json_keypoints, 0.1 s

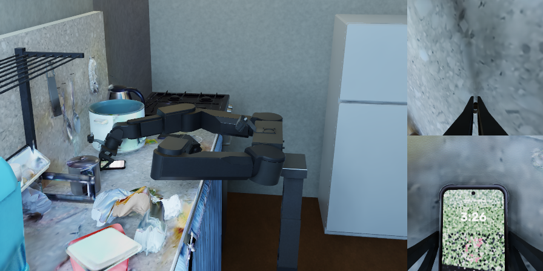R 809 -39 14, 45 15 -88, 26 -96 -2, 85. L 465 18 21, 37 -32 -87, -80 37 -48, 5. Base. Camera 100 1727 822, 14 -93 -34, -99 -15 0
{"right": {"points": [754.5, -56.2, 120.1, 794.9, 11.6, 15.7, 822.6, -89.2, 13.2]}, "left": {"points": [420.7, 56.5, 125.8, 455.7, 22.2, 15.5, 475.3, 13.1, 27.3]}, "base": [0.0, 0.0, 0.000]}

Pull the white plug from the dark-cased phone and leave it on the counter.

{"right": {"points": [753.8, -55.5, 118.5, 799.7, -7.2, 13.6, 816.6, -68.9, 12.1]}, "left": {"points": [420.7, 56.5, 125.6, 457.5, 21.2, 16.5, 473.4, 13.8, 26.1]}, "base": [0.0, 0.0, -0.001]}
